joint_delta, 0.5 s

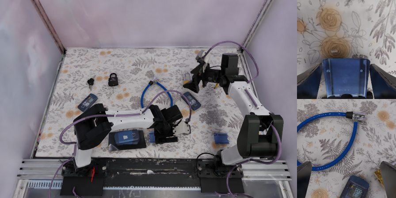R joints 0 85 61 -16 -56 -33, 370 -174 206, 43 83 -35, 89 -46 -1, 85. L joints -66 111 75 -39 9 20, 149 -51 36, 0 -31 -95, -100 -3 1, 58. Camera -176 -5 950, 50 2 -86, 1 -100 -2

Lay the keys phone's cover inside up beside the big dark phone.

L501513479533507513459
